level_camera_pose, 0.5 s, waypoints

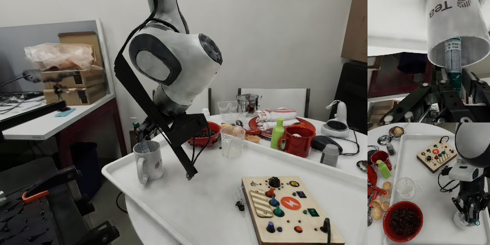R -141 271 557, -56 73 39, -58 -1 -81, 21. Camera 399, -3 38 92, 100 7 0
R465568389444573539442499419021

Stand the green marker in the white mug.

R464572388443573537445500417000
